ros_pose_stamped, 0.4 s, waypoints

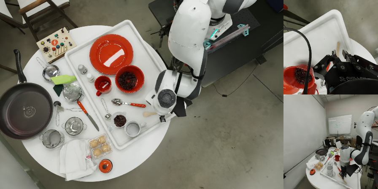R 454 272 56, -2 0 -100, 42 91 -1, 34. Camera 626 363 1158, -12 -19 -97, -86 51 0
pose: {position: {x: 0.4540, y: 0.2723, z: 0.0555}, orientation: {x: -0.212, y: -0.977, z: 0.001, w: 0.011}}
gripper: {position: 0.0337}

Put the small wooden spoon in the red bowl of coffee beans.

pose: {position: {x: 0.4594, y: 0.2728, z: 0.0256}, orientation: {x: -0.216, y: -0.976, z: 0.001, w: 0.002}}
gripper: {position: 0.0341}
